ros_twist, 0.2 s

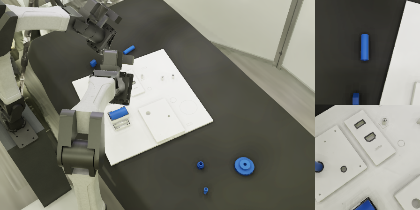R 300 48 92, 41 36 -84, 67 -74 1, 38. L 394 279 75, 56 4 -83, 7 -100 0, 10. Camera -62 -598 1098, 37 45 -81, 78 -63 0

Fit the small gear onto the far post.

right_twist: {linear: {x: 0.013, y: -0.103, z: 0.000}, angular: {x: 0.04, y: -0.07, z: -0.25}}
right_gripper: {position: 0.038}
left_twist: {linear: {x: 0.023, y: -0.112, z: 0.004}, angular: {x: -0.01, y: 0.00, z: -0.28}}
left_gripper: {position: 0.000}
